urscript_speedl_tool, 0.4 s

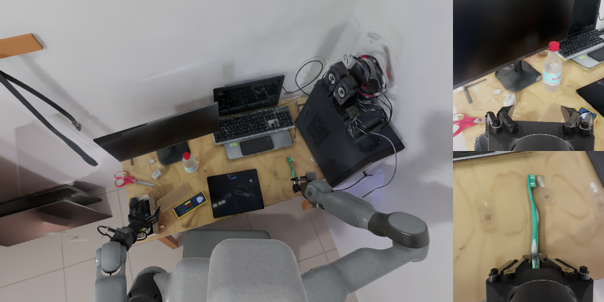R 350 1391 373, -7 94 34, 99 3 13, 11. L -317 1192 241, 25 58 78, 95 2 -32, 80. Camera 1406, 0 93 37, 100 0 0

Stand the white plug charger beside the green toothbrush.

speedl(in_tool([0.018, -0.003, -0.120, 0.06, 0.13, -0.11]), a=5) # right
rq_move(63) # right
speedl(in_tool([-0.036, -0.098, 0.153, -0.20, -0.24, 0.17]), a=5) # left
rq_move(91) # left
